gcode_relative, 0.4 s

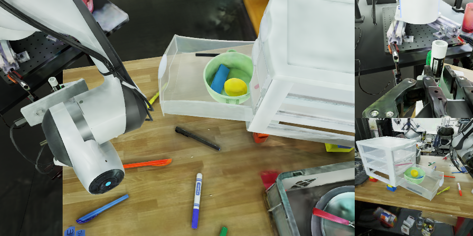R 357 -79 125, -91 23 -34, 25 97 0, 17. Camera 860 -186 777, -32 35 -88, 73 68 1

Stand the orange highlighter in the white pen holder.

G91 G1 X0.2 Y0.1 Z0.0 A-0.3 B0.1 C-0.4 S32.7
